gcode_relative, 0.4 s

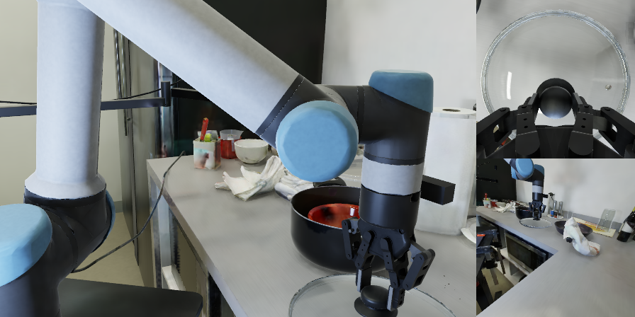R 255 -428 109, -1 1 -100, -50 -86 0, 42. Camera -318 -477 455, 87 41 -27, 43 -90 0

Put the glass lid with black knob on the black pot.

G91 G1 X-2.2 Y-0.7 Z19.3 A0.0 B0.0 C0.0 S2.3
